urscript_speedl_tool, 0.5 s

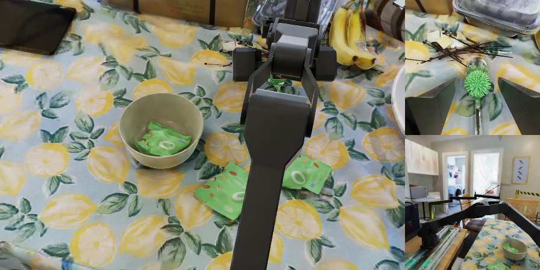R 149 832 814, -2 82 57, 100 1 3, 62. Camera 860, 0 78 62, 100 0 0

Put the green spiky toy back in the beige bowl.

speedl(in_tool([0.000, 0.000, 0.001, 0.00, 0.00, 0.00]), a=5)
rq_move(199)
